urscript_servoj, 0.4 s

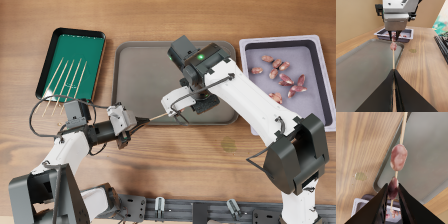R joints 43 122 107 -74 -1 -81, 305 32 114, 0 2 -100, 84 55 1, 21. L joints 22 79 23 -18 70 73, 237 173 106, 43 -85 -32, -89 -45 1, 3. Camera 32 53 880, 29 7 -95, 11 -99 -4
servoj([0.7431, 2.1266, 1.8619, -1.2947, -0.0093, -1.4150]) # right
rq_move(198) # right
servoj([0.3755, 1.3761, 0.4028, -0.3187, 1.2199, 1.2740]) # left
rq_move(248) # left

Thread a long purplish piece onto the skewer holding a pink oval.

servoj([0.7480, 2.1195, 1.8521, -1.2885, -0.0203, -1.4129]) # right
rq_move(142) # right
servoj([0.3748, 1.3742, 0.3990, -0.3186, 1.2104, 1.2697]) # left
rq_move(255) # left
